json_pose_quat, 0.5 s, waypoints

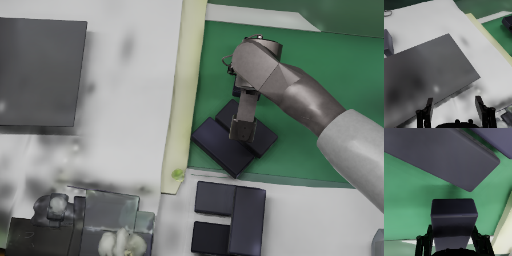R 606 -57 68, 38 -5 -92, 11 99 -1, 60. L 363 439 269, 74 -32 -59, -39 -92 2, 70. Camera 166 25 995, 31 3 -95, 11 -99 0
{"right": {"position": [0.606, -0.057, 0.068], "rotation": [0.194, 0.054, 0.979, -0.014], "gripper": 0.060}, "left": {"position": [0.363, 0.439, 0.269], "rotation": [0.098, 0.874, -0.171, 0.444], "gripper": 0.070}}

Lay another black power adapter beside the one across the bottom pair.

{"right": {"position": [0.606, -0.056, 0.072], "rotation": [0.197, 0.054, 0.979, -0.012], "gripper": 0.019}}
